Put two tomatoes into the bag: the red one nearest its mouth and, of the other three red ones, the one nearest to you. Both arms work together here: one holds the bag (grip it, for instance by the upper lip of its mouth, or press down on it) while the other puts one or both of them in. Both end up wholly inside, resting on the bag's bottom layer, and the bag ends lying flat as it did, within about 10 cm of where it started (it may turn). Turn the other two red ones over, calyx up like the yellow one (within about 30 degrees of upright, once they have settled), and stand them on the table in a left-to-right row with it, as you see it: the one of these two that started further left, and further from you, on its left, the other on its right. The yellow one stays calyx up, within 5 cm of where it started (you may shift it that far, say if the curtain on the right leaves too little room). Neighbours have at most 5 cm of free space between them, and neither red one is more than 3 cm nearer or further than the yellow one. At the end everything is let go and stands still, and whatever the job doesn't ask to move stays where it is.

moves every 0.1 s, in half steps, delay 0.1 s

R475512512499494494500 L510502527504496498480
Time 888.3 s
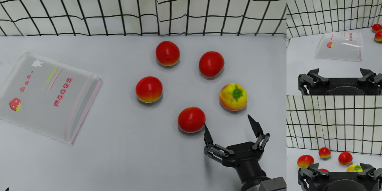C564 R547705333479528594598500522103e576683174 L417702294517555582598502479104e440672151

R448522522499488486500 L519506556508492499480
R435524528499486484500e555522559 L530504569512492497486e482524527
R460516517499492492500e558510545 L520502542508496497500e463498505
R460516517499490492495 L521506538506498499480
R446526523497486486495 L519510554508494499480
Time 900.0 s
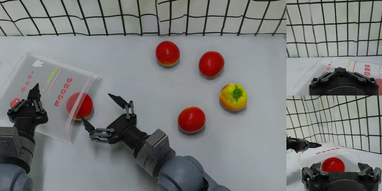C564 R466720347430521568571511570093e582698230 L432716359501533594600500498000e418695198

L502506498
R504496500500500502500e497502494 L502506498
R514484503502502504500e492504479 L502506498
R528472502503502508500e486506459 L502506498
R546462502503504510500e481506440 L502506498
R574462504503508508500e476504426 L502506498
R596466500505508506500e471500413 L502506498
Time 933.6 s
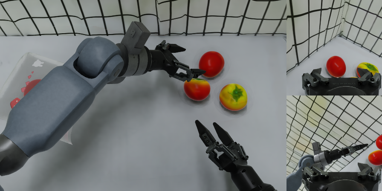C564 R532692326450505587554580526093e572681170 L535716377578554532550478416093e420668280

hold
L473478488492500501500
L448456475484500503500
L454470470482498504500
L483500460480500504500e456444518
L494522459484502505500
L488518475490502505500
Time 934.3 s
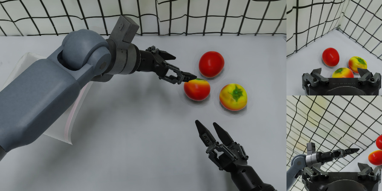C564 R532692326450505587554580526093e572681170 L527714368576561522551465422093e413661282

L496518476490502505500e485464515
L498516482492500505500e489466515
L495512488494500503500
L495510488494500501500
L497508490
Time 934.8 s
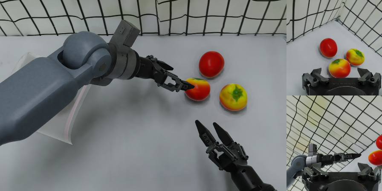C564 R532692326450505587554580526093e572681170 L527717363575565516551459424093e410654285

L495508494496500502500e493470511
L499508490e493464515
L494508495498500504500
L495508494
L498502496
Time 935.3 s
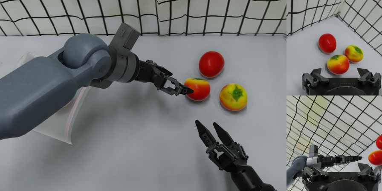C564 R532692326450505587554580526093e572681170 L526719361574566514552458426093e409650286

Le499482508
Le499482508
hold
hold
hold
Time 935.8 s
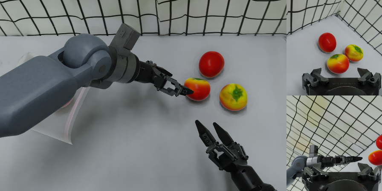C564 R532692326450505587554580526093e572681170 L526719361574566514552458426093e411648288

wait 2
L520518504
L538536505
L544544504498500500495
L534540507498500502495e540490526
L517526508e526474524
L511518511
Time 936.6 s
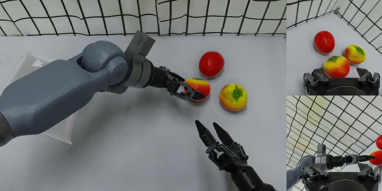C564 R532692326450505587554580526093e572681170 L535727361574566513551457426089e417650291

L513518513
L518518506
L508512501500500500464e511490509
L500506502500500500464e503486506
L498500504500500502474
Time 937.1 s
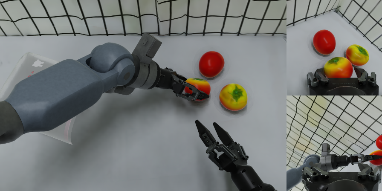C564 R532692326450505587554580526093e572681170 L538730362574566513552457426074e421648293

L500498504500500500483
L500498502500500500483
L500498504502500500483
L500478502
L500458500
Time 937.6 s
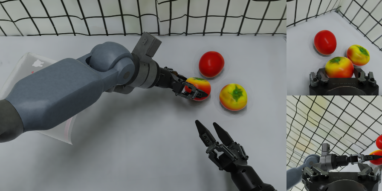C564 R532692326450505587554580526093e572681170 L538730362573567513552457426069e421647294

L502466502
L504486500e498486504
Le500490504
hold
L502498498
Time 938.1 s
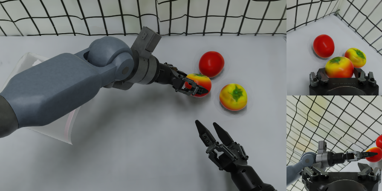C564 R532692326450505587554580526093e572681170 L537725363573567513552458426069e419644294

L502498498
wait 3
L500500496514498499490
L501500492528498498490
L504504478532500497490
L506502476532500497490
L504504476532500499490
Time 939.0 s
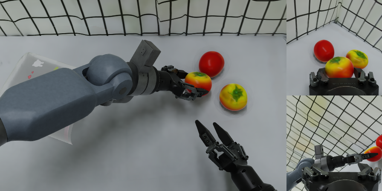C564 R532692326450505587554580526093e572681170 L538725363574560531553476419069e413647290

L504504480532500499490
L504504480532500497490
L500504480532498497490
L500506480532498499490
L502506480532500499490
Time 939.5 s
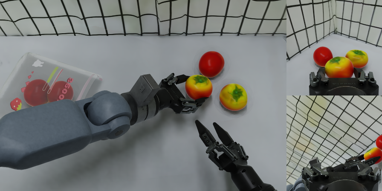C564 R532692326450505587554580526093e572681170 L538724360574545549554503416069e409652285

L501506484532500499490e494538475
L497508486530498499490e496542474
L499516488524496496490
L499524490518498498490
L497534494508500501490
